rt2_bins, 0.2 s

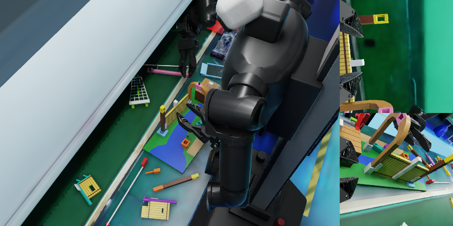R 320 -185 109, -35 77 -54, 88 7 -47, 22. L 243 19 148, 95 -24 19, -23 -97 -12, 59. Camera -68 731 1265, 26 -50 -83, -89 -46 0

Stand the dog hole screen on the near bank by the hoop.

0 114 109 130 129 111 119 194 129 135 127 149 129 127 22
